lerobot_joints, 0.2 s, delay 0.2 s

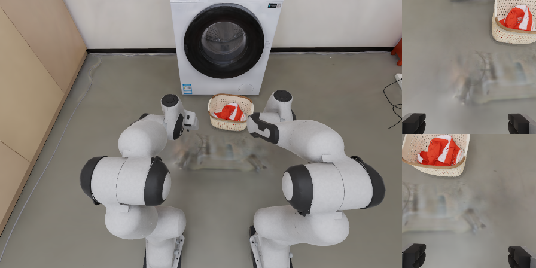R joints 0 -13 2 -146 0 143 50, 466 -242 390, 16 0 -99, -7 -100 -2, 78. L joints -3 -11 -5 -148 0 149 43, 471 189 380, 22 -2 -98, -10 -100 0, 78. Camera -200 39 1307, 57 4 -82, 2 -100 -3
{"right_j1.pos": -0.3, "right_j2.pos": -13.0, "right_j3.pos": 1.5, "right_j4.pos": -146.4, "right_j5.pos": 0.4, "right_j6.pos": 142.9, "right_j7.pos": 49.8, "right_grip.pos": 100, "left_j1.pos": -2.7, "left_j2.pos": -11.1, "left_j3.pos": -4.8, "left_j4.pos": -147.7, "left_j5.pos": -0.3, "left_j6.pos": 149.1, "left_j7.pos": 43.1, "left_grip.pos": 100}

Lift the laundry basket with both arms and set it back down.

{"right_j1.pos": -1.0, "right_j2.pos": 0.4, "right_j3.pos": 2.4, "right_j4.pos": -136.4, "right_j5.pos": -3.6, "right_j6.pos": 149.3, "right_j7.pos": 55.5, "right_grip.pos": 100, "left_j1.pos": -3.5, "left_j2.pos": 3.4, "left_j3.pos": -6.4, "left_j4.pos": -137.2, "left_j5.pos": 3.4, "left_j6.pos": 158.1, "left_j7.pos": 38.5, "left_grip.pos": 100}
